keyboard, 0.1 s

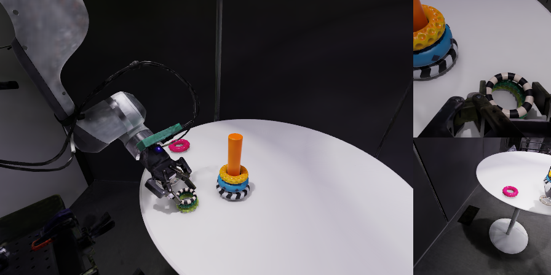R -65 388 373, 67 57 -47, -57 -2 -82, 59. Camera 428, -1 48 88, 100 2 0

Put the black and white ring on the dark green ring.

> x40
